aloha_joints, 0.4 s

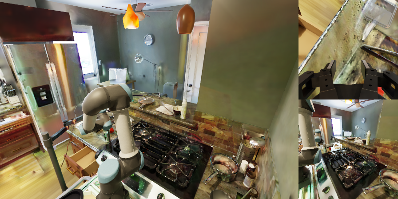R joints -287 -105 -125 -9 95 -49, 277 512 338, 6 51 -85, 83 45 33, 46. Camera -321 -493 1070, 75 53 -39, 57 -82 0
[-5.016, -1.827, -2.185, -0.165, 1.664, -0.849, 0.54]

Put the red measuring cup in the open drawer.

[-5.170, -1.847, -2.022, -0.310, 1.646, -0.695, 0.54]
